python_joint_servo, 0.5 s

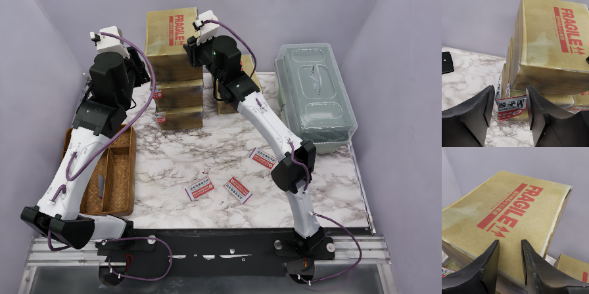R joints 38 125 133 -4 0 -2, 517 96 394, 79 61 5, 61 -79 3, 25. L joints -18 78 92 -25 -24 -16, 407 243 411, 98 13 -18, 16 -97 18, 38. Camera -133 -19 982, 46 1 -89, 4 -100 1
right.servo_j([0.666, 2.186, 2.317, -0.070, 0.003, -0.042])
right.gripper.move(0.025)
left.servo_j([-0.306, 1.357, 1.611, -0.443, -0.421, -0.273])
left.gripper.move(0.038)

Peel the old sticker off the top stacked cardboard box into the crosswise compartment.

right.servo_j([0.665, 2.148, 2.286, 0.011, -0.004, -0.044])
right.gripper.move(0.026)
left.servo_j([-0.305, 1.359, 1.611, -0.437, -0.420, -0.280])
left.gripper.move(0.031)
